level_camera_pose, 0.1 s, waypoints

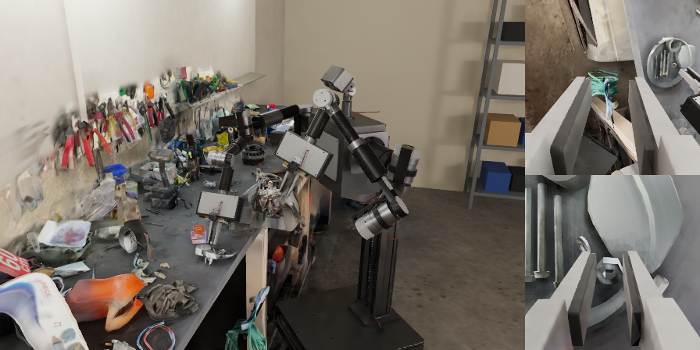R -174 762 1426, -20 81 -55, -94 1 35, 13. L 69 519 1289, -43 90 -9, -81 -34 47, 18. Camera 805, 0 34 94, 100 0 0
R457690606480581445406501535013 L517630572457590491419466547018

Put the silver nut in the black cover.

R457691606480581445406501535000 L517630572458590492418466547018
